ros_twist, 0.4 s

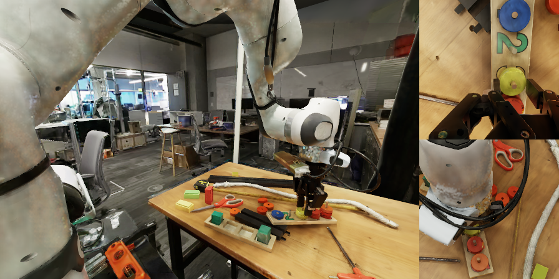R 629 -90 49, -7 7 -100, 58 82 2, 35. Camera 62 -303 398, 63 75 -21, 76 -65 -3

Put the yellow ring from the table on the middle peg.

twist: {linear: {x: -0.003, y: 0.006, z: 0.011}, angular: {x: 0.01, y: 0.03, z: 0.00}}
gripper: {position: 0.048}
